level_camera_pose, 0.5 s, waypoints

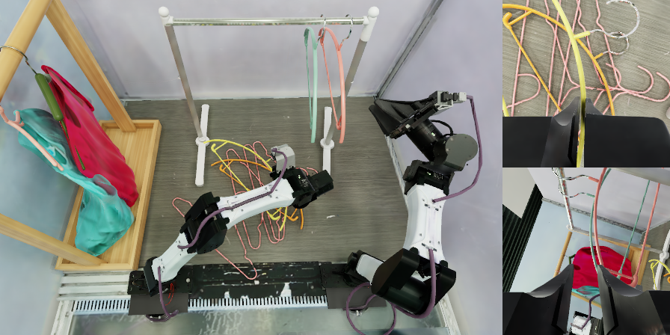R 304 510 430, -60 -22 77, 5 95 31, 31. L 95 827 380, -26 62 74, 94 -2 34, 6. Camera 947, 1 89 46, 100 -1 0
R576628357440478577505595531031 L524707345474562574594498534006

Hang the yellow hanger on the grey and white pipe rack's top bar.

R576628358440478577505595531032 L521692343495558581594475524000
